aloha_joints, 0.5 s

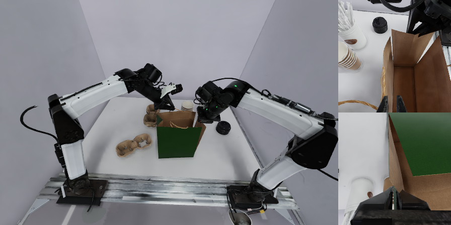R joints 48 91 94 -72 10 44, 255 -152 252, 36 16 -92, -8 99 14, 4. L joints -46 107 115 -55 27 26, 280 -3 313, 9 -74 -67, -99 -12 1, 10. Camera -177 12 696, 74 0 -67, 3 -100 3
[-0.809, 1.876, 2.001, -0.967, 0.463, 0.447, 0.11, 0.845, 1.589, 1.644, -1.254, 0.167, 0.769, 0.04]

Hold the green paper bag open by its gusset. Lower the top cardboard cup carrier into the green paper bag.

[-0.717, 1.627, 1.832, -1.097, 0.488, 0.506, 0.10, 0.845, 1.589, 1.644, -1.254, 0.167, 0.769, 0.03]
